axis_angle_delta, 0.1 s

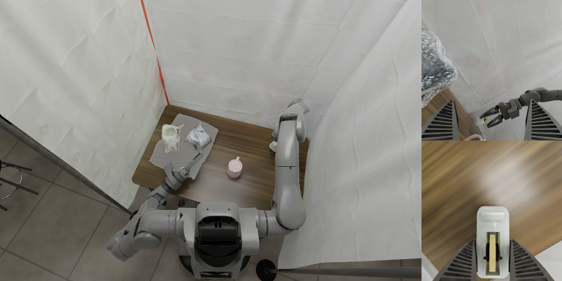R 557 -394 91, 7 -8 -99, 77 64 1, 56. L 432 85 152, 66 -71 23, -45 -14 88, 119. Camera -136 22 1375, 48 0 -88, 1 -100 0

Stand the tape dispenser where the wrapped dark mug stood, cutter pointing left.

right position: -0.1 -3.3 0.7; rotation: -0.10 -0.05 -0.99 6.8; gripper: 1.5
left position: 0.0 0.0 0.0; rotation: -0.81 0.07 0.58 0.1; gripper: 12.0
